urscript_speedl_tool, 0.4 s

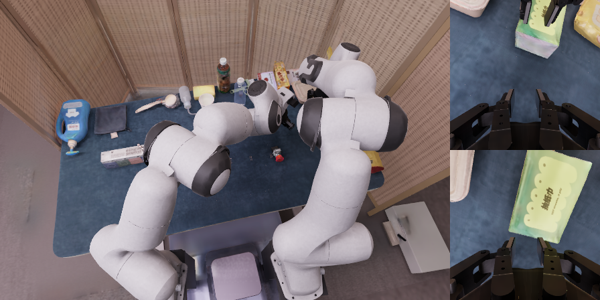R 371 975 684, -13 99 -11, 57 -2 -82, 30. L 249 980 624, 48 87 11, 56 -20 -80, 30. Camera 1101, -2 89 46, 100 2 0

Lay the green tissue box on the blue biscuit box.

speedl(in_tool([0.103, 0.052, -0.016, 0.06, 0.03, 0.21]), a=5) # right
rq_move(165) # right
speedl(in_tool([0.080, 0.023, 0.045, -0.12, 0.03, 0.22]), a=5) # left
rq_move(166) # left
